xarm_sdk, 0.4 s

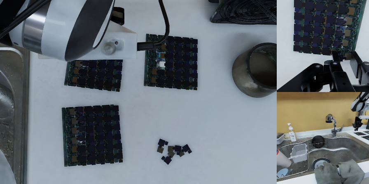R 720 -196 43, 2 1 -100, 2 100 1, 22. Camera 453 -208 699, 23 -13 -97, -3 -99 12
arm.set_servo_cartesian([719.6, -195.9, 43.4, 179.5, 1.0, 179.0])
arm.set_gripper_position(211)

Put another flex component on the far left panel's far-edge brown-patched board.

arm.set_servo_cartesian([726.8, -198.7, 30.5, 179.7, -0.2, 172.9])
arm.set_gripper_position(16)
